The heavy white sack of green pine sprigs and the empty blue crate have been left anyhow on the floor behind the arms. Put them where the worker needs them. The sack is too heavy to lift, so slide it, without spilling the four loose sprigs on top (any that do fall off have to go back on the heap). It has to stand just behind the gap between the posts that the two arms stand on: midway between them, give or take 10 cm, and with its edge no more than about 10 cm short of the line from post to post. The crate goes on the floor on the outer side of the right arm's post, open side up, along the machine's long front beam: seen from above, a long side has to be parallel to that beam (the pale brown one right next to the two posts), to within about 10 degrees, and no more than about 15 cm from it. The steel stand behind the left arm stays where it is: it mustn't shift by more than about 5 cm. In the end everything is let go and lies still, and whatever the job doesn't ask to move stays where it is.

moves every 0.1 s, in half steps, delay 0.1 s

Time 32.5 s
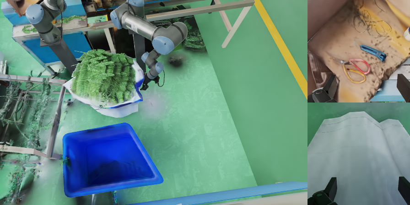C568 R473863434446583489518499402088 L276674582494589545598498519087

R483498504
R483498504
R485500504
R488500505
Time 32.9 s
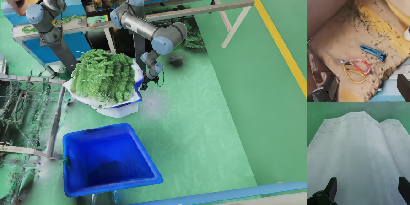C568 R472863434446583489518499402088 L276674582494589545598498519087

R489500503
R491500504
R500500500500500500500
hold
R502500500
R502500500
R504502501
R504502501
R504502501
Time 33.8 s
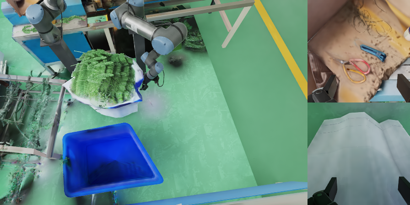C568 R472863434446583489518499402088 L276674582494589545598498519087

R504502501
R504504501
R504504501
hold
